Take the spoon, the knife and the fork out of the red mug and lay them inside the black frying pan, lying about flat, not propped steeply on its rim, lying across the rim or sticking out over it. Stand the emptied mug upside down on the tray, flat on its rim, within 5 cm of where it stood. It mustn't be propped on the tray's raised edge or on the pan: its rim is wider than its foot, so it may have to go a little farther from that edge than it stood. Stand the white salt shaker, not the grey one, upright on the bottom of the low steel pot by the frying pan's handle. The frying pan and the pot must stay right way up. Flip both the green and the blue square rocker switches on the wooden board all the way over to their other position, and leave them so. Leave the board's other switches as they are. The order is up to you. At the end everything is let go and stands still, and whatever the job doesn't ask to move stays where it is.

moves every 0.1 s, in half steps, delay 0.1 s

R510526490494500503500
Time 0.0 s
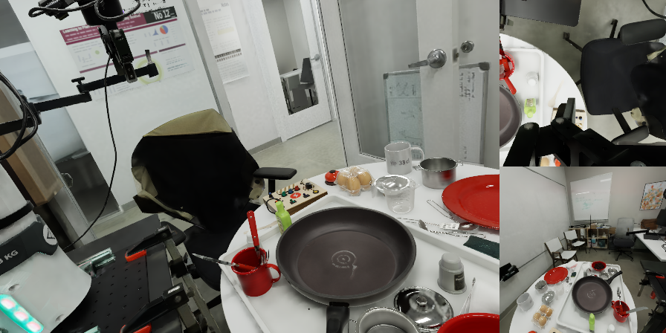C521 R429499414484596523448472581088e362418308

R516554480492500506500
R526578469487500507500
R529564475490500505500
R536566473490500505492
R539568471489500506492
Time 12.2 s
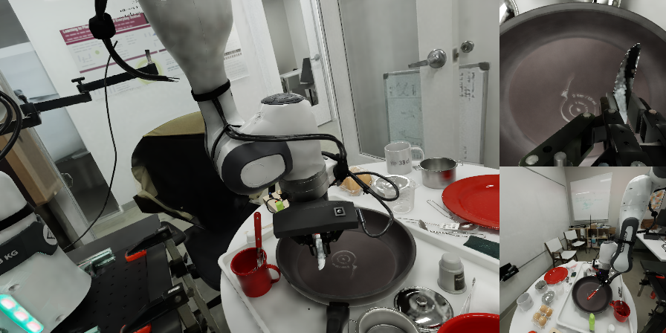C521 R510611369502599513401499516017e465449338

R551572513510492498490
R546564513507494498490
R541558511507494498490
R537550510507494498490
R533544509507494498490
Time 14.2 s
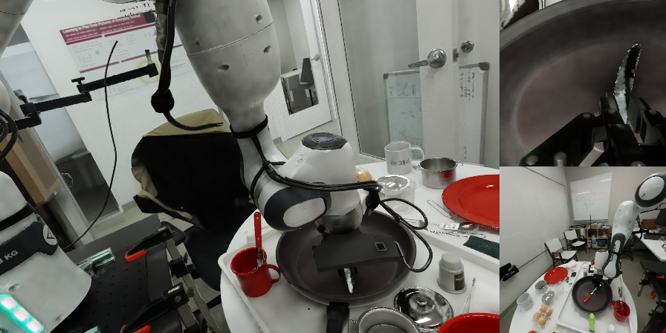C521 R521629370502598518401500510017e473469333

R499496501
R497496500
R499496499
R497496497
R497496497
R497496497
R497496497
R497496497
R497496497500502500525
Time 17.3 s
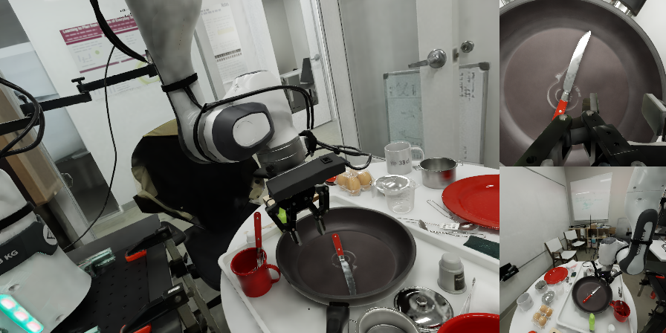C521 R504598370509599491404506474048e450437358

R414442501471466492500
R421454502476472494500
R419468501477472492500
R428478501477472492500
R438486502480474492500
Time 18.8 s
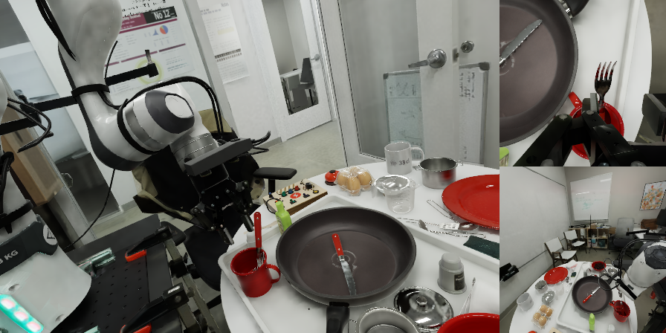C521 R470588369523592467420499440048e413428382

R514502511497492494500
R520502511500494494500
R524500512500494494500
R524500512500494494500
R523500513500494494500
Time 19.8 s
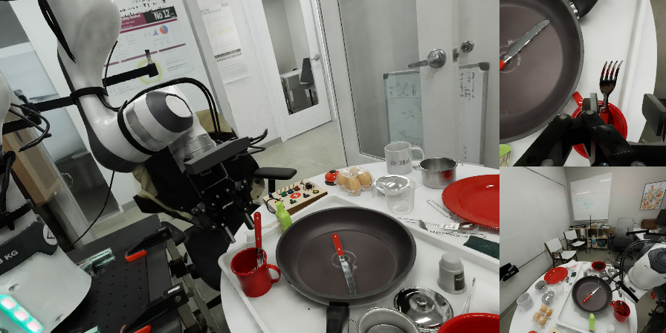C521 R472588370526591467422500438048e410430385

hold
hold
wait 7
R504526493500504500500
R512552487500506500500
R521574478
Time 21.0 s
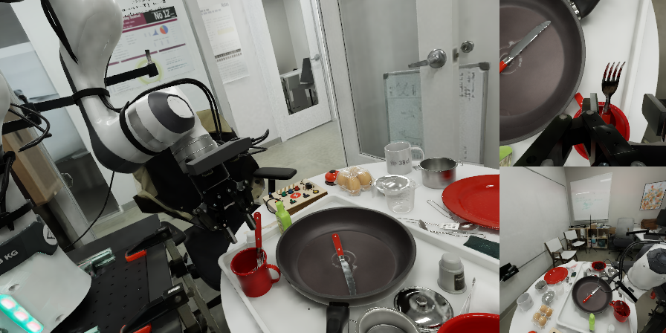C521 R472590370526591467421500438048e411432386

R530590471
R530588471
R527580474
R522560482
R520544491
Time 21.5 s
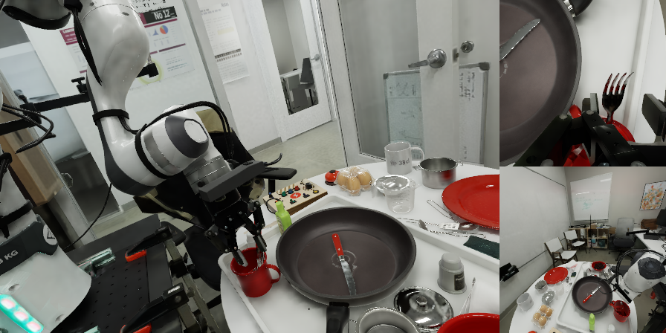C521 R475602366524591467420500440048e418444394

R516526498
R513516501
R509508503499502499460
R509506503499502499460
R507504501499502499460
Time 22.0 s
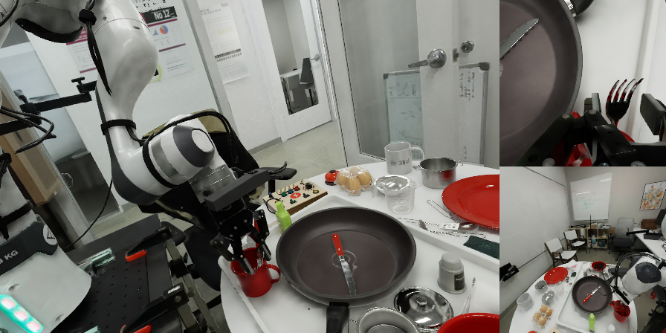C521 R476606365525591467421499439039e420449397

R507504501499502499465
R504504498499502499476
R506504497497500500476
R506502497497498500476
R504502498
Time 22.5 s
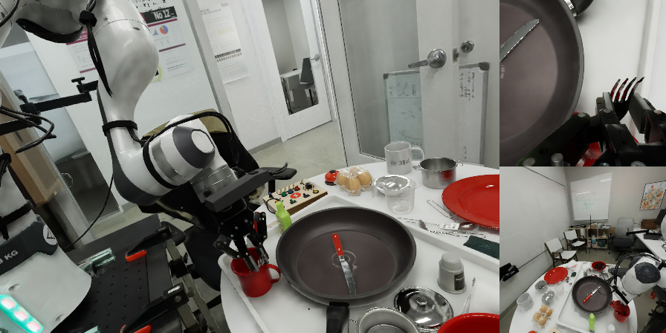C521 R476606365525591467420500440023e420450397

R503502497
R501502496
R501502496
R514456485501500501490
R525410477504500504490
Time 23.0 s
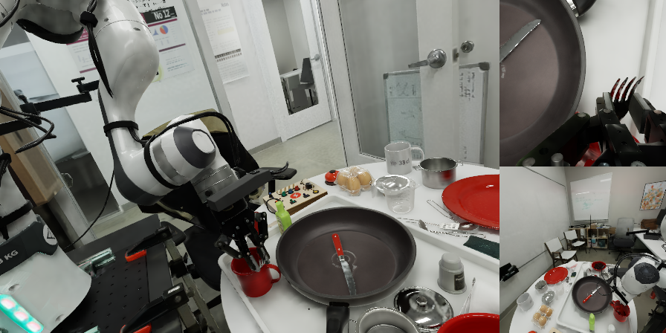C521 R477606365525591466420500440023e420448396

R534366469507500507490
R532334469512502508490
R518326475520504514490
R500334486527504518490
R482366502539506526490
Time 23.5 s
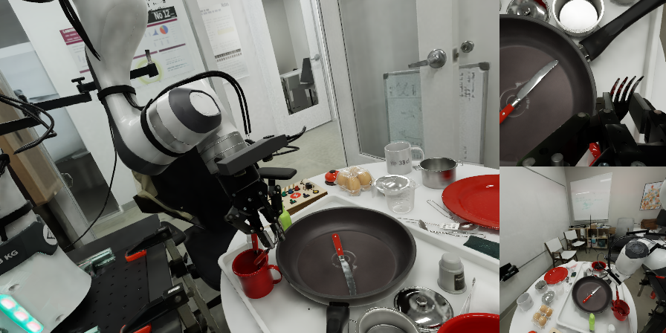C521 R489586358525590465420499440023e422432381

R474394514549506532490
R474418522555506535490
R480430525555506532490
R491454527552510527490
R498476531547514523490
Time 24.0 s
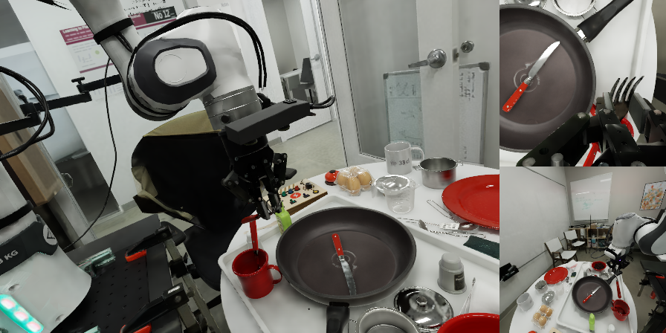C521 R490571358505599489416498446023e424415349

R514506532536524514490
R525528532526536508490
R535554530517542505490
R538576527513546507490
R534566516507532504490
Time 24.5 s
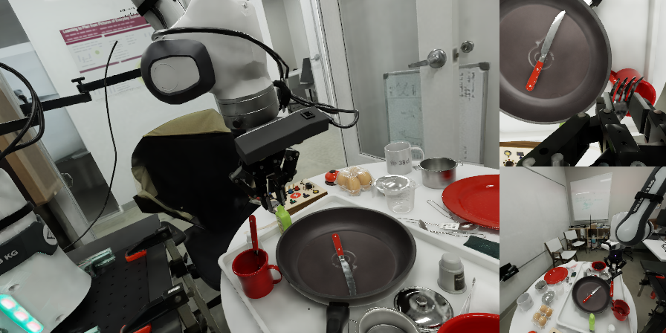C521 R493573364497599513406502465023e428417346

R541574511504534501490
R547578511506538500490
R540562507504532498490
R541570506506534500490
R544578506506538500490
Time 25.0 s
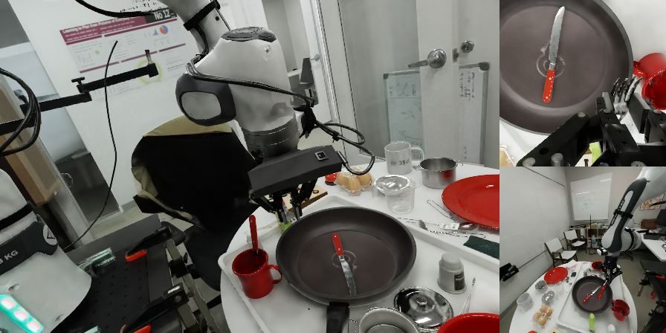C521 R499585369497598520401500488023e441426350

R535564503504530498490
R534574499501522499490
R531584499500514497490
R531594499498512496490
R527604498497508497490
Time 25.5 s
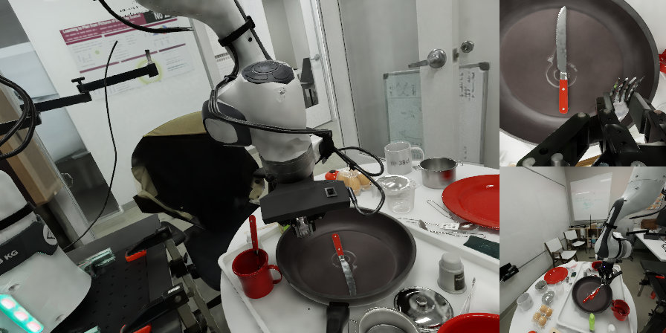C521 R504597372500597526400498505023e453436350

R524610495497506497490
R521608492496504496490
R520590491496504496490
R518578490496502496490
R517566488496502496490
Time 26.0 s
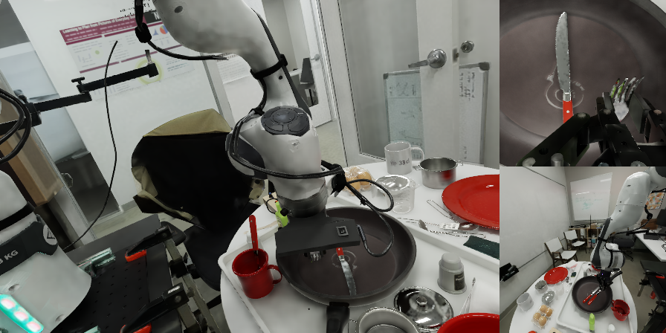C521 R506614373500596528400497509023e464451347

R514556488494502495490
R512550487494500495490
R510542487493500496490
R507536487493500496490
R505530486493500496490
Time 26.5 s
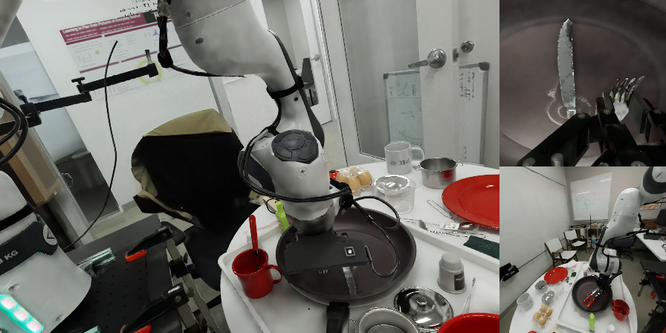C521 R508623374501596530401498510023e469460345

R502528486493500496490
R502526483493498496490
R502526483491498497490
R502522483491498497490
R499516483491498497490
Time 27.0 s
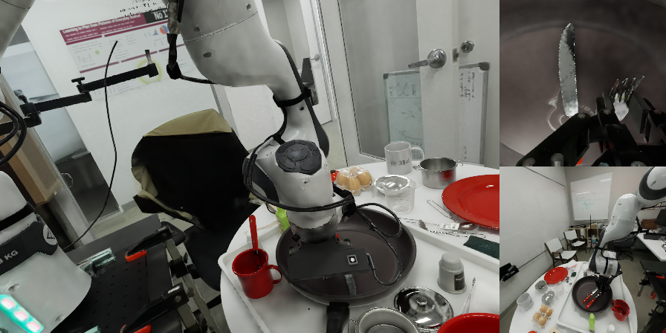C521 R509627374501595530401498511023e471465344

R499510483491498497490
R498508482491498497490
R498506482491498497490
R497504480491498497490
R495504485491498497490
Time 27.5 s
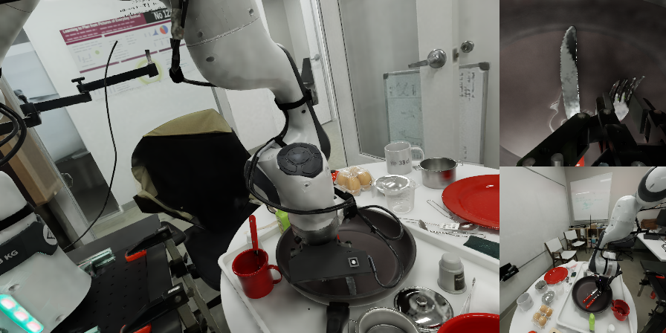C521 R509628374502596529401498512023e471466344

R495504490494498497490
R494502495
R494500500
R496498499
R496498499
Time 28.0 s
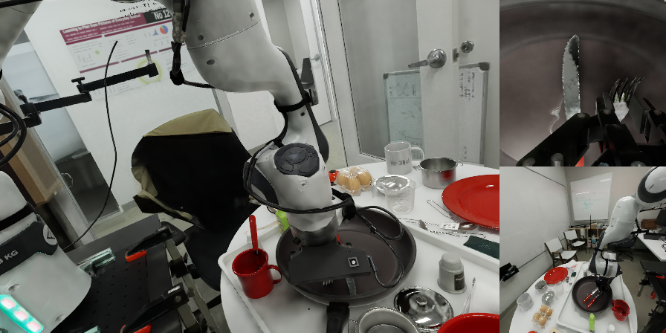C521 R509629372503596527401500511023e471467344

R496498499
R496498499
R496498499
hold
hold
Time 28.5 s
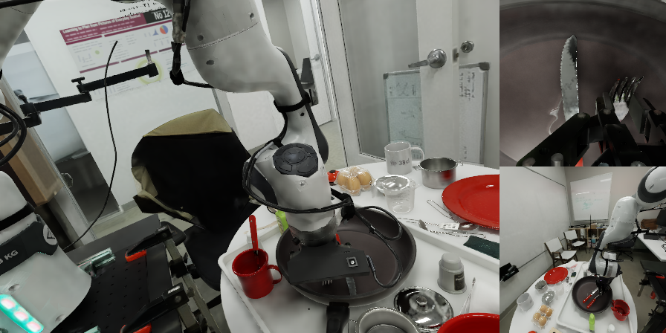C521 R509629372503596526401500511023e471467344

hold
hold
hold
hold
R501498501
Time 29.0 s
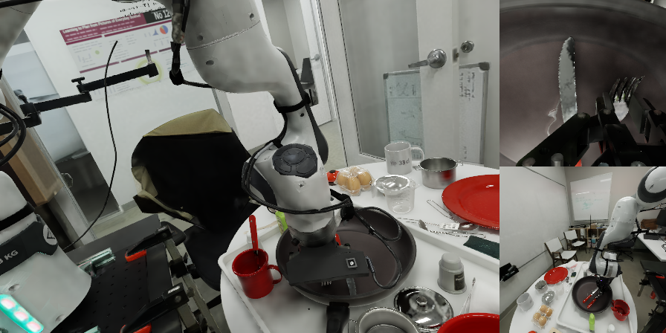C521 R508629372503596527401500511023e471467344

R503498503
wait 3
R503498500500500500518
R503498500500500500518
R503498500500500500518
R503498500500500500510
hold
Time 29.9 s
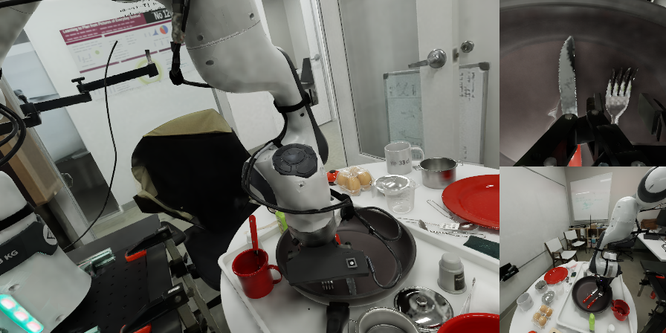C521 R509629372503596527401500511041e471466343

hold
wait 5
R497456506
R495410511503502500500
R481372532507504501500
R468350549510504501500
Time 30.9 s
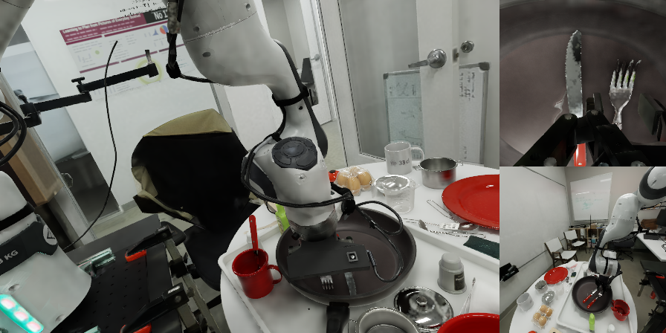C521 R510624373504596527401501512041e469462344

R449344560510504501506
R437346564511506502506
R410362558511508502507
R391378549513508501500
R379414526511508500500
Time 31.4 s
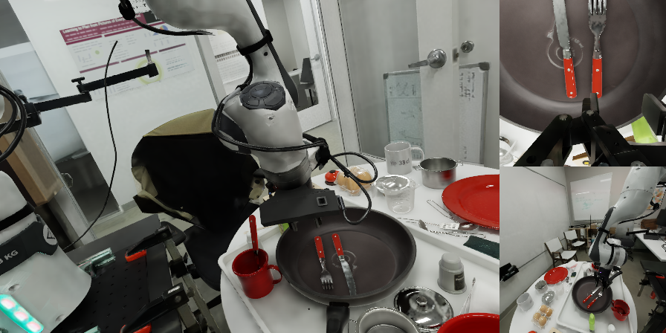C521 R503599385506594534401501515049e459442345

R384448501508504500500
R399474485507502498500
R429488482e465468517
R442492492e461470532
R450490497504500496500
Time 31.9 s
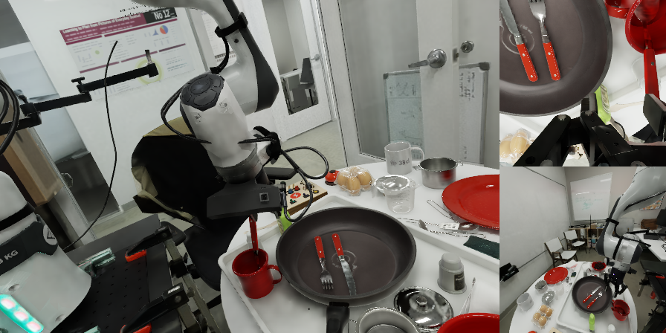C521 R484591387506592539402498520050e450432344

R451488503
R455484504
R462484503501498496500
R470484500
R476488497503500497500
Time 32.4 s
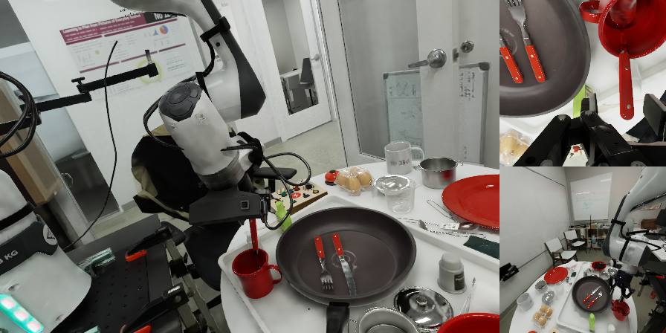C521 R476591388507592540402499520050e444429353

R477490495
R477492495e467486526
R477492495503502497500e465486528
R482492499
R486492500
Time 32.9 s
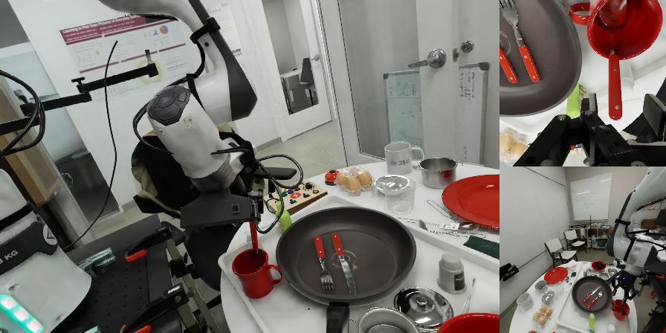C521 R473591387507591541402499520050e439427358

R493492499
R498492496
R500494494
R498494496
R499494499
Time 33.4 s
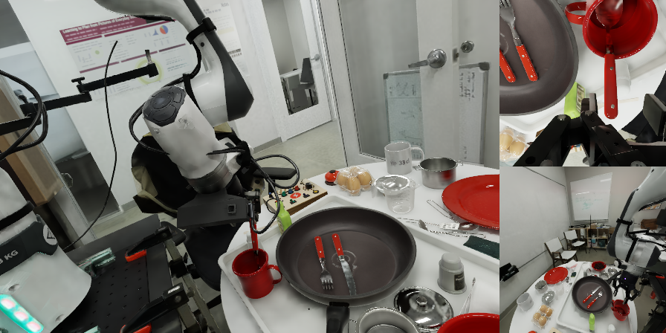C521 R472591387508591541402499521050e438426359

R497496500
hold
hold
hold
hold
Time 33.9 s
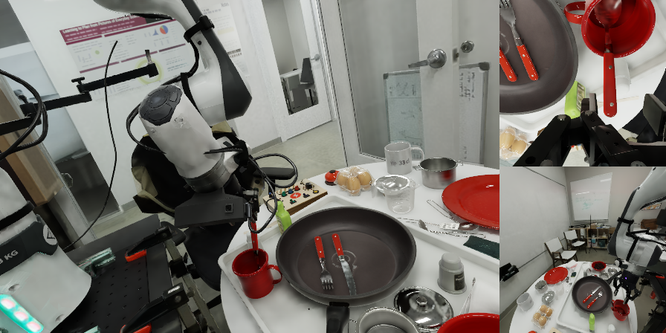C521 R471590387509591541402499521050e437426360

hold
R504528507
R507554513500502500500
R508580521e513566600
R509600528e519586614
R511604527492498500500
R513600524492498500500
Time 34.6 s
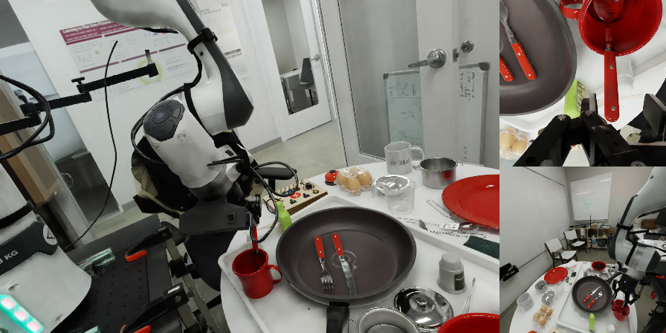C521 R471595391510589544403499523050e436430368

R516582512493498502500
R519564504494498500500e499562571
R518544498e493546554
R513532495
R504526498494502503460
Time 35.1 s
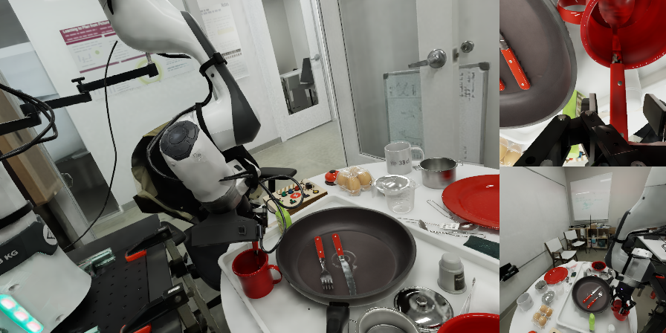C521 R473604394510590543402501521050e437439379

R504522498496504504460
R507522496496506504460
R505522494496506504463
R503518494497504503474
R500512497497502503484
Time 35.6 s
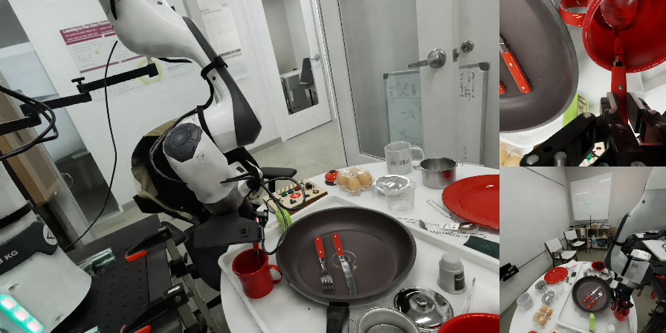C521 R473606394510590542403500522016e436440381

R497510494497500503484
R497510494496500502484
R497510494
R496510493
R496510493
R496510493
R496462502493498502490
R495414509490498502490
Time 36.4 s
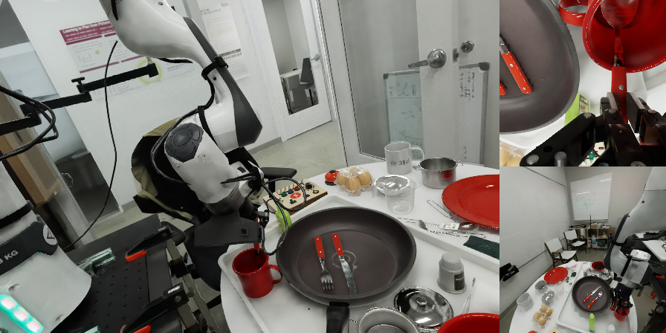C521 R474606394510590542403500524016e435440381

R492368517489498503490e422394437
R491326530490498502490e402366405
R485348527
R486348520496498502490
R489354509492498503490
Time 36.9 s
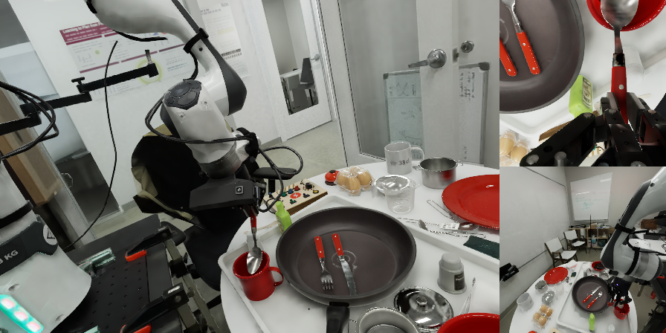C521 R476590398509594534403500523015e427430376

R506396497482496505490
R507428498483496503490
R513464493477496504490
R507486487479496505490
R525506482469494507490
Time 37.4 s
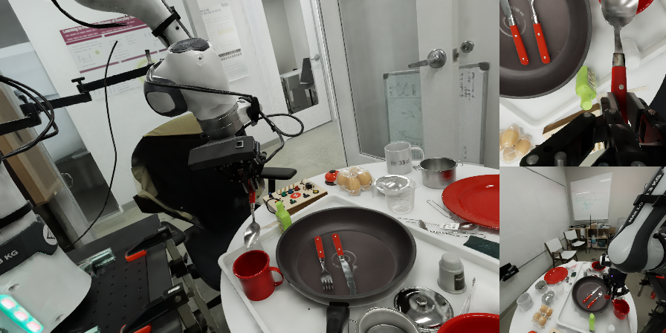C521 R480577400505597522402500521015e421422368

R543524480461492507490
R560540483459492508490
R572552488459494508490
R575556488465494508490
R577560488469496507490
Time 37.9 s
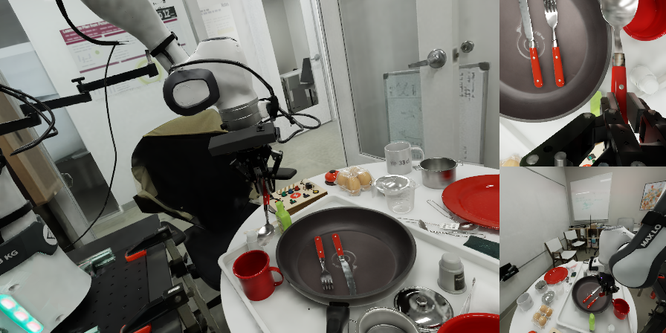C521 R489582397501600500401501517015e421428377

R580560488472496507490
R582560489473496505490
R565546492480496506490
R565546492480496506490e545570531
R566548491482496508490
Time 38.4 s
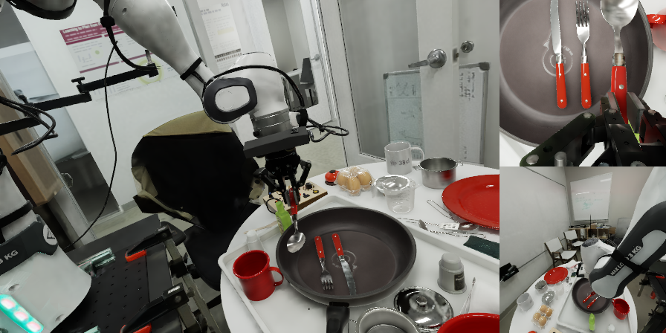C521 R503592396500599484401502514015e425443391

R576550489480498509490
R563542491485500508490
R565546492485500508490
R565550492482498508490
R573556492479498508490
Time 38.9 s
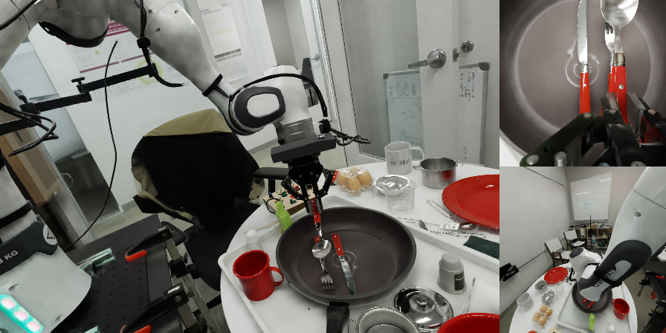C521 R514602394499596473401502512015e432457396

R562544492483498506490
R562552492486500506490
R559560490489500506490
R561564491489500506490
R554554493492502506490
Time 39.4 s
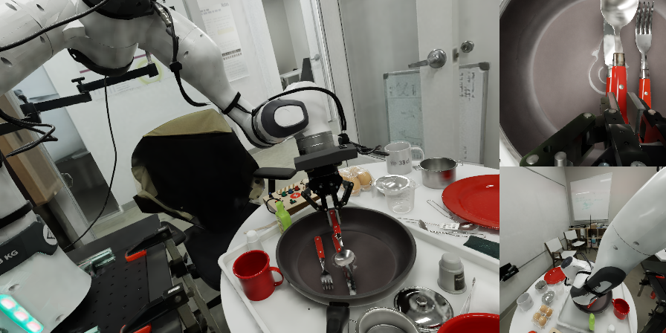C521 R524613393498593464401502510015e438473398

R547552494495502506490
R538544497496502504490
R533536500
R527530501
R524522501499504504490
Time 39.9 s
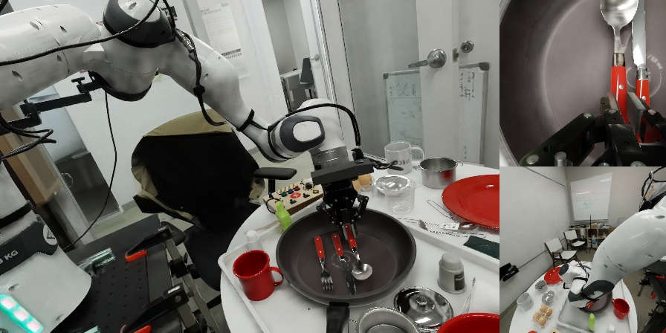C521 R531623392498592460400502509015e443487396

R521514501499504504490
R520510499500504506490
R518506501500504506490e532510472
R517506499500504506490
R517506499502504504490
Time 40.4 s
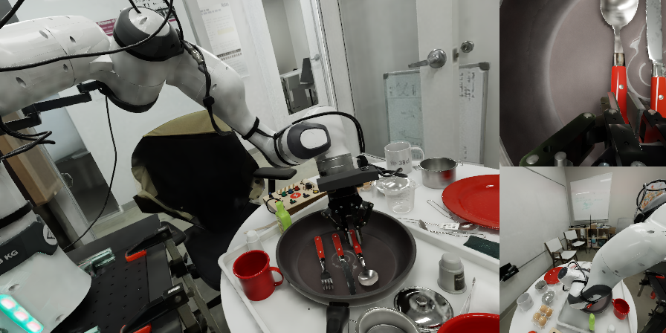C521 R533628392498591459400502509015e445493394

R517504499
R513500498
R510496498
R508494500
R508492500
